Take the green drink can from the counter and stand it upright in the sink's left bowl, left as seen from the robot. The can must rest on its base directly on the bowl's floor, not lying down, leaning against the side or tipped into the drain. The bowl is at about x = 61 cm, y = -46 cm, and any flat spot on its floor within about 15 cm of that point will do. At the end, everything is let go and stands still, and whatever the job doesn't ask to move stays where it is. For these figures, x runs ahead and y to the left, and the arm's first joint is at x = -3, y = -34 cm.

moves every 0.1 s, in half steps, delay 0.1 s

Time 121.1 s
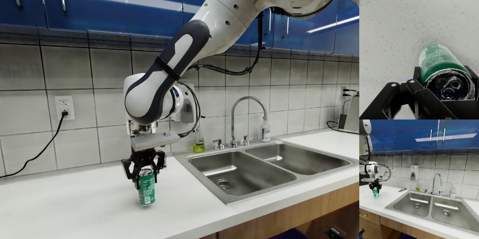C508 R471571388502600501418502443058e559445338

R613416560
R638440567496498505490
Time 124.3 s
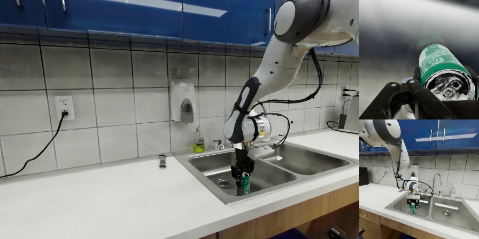C508 R570605446501600499418500443058e586458366

R497502508
R496502502
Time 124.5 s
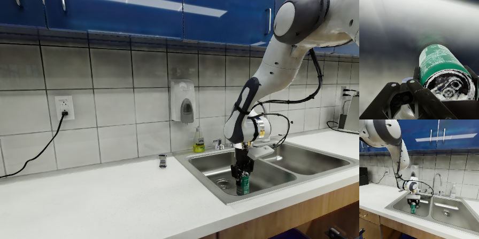C508 R570605447500600500418500443058e586458366

hold
hold
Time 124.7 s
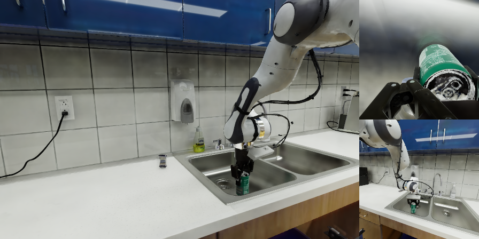C508 R570606447500600500418500443058e586459366

hold
hold
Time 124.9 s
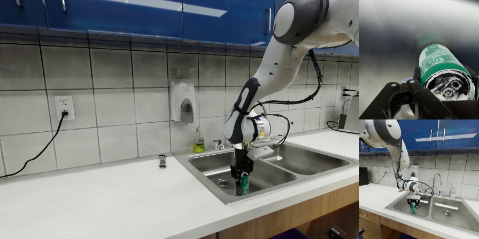C508 R570606447500600500418500443057e586459366

hold
hold
